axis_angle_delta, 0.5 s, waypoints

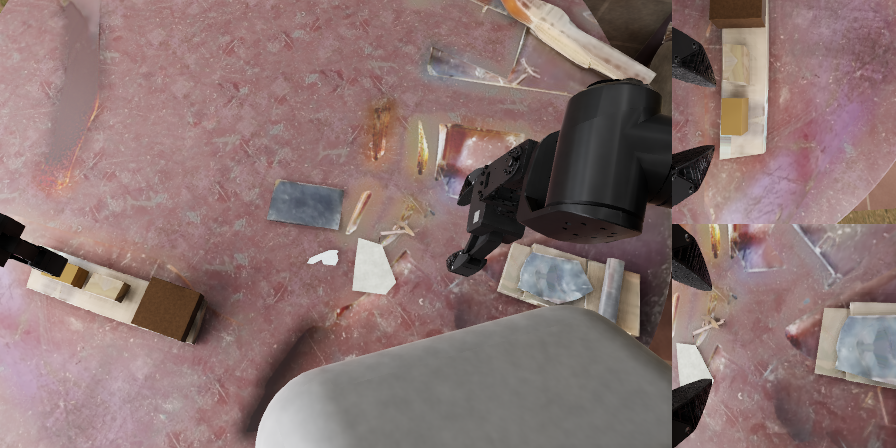R 370 -127 90, 5 19 -98, -97 25 0, 85. L 329 462 114, 0 0 -100, 33 94 0, 58. Camera 139 49 854, 31 0 -95, -1 -100 0

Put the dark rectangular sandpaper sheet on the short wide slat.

right position: 6.9 19.6 -1.4; rotation: 0.71 -0.11 0.70 5.5; gripper: 8.6
left position: 0.0 0.0 0.0; rotation: -0.30 -0.88 0.36 0.1; gripper: 5.9
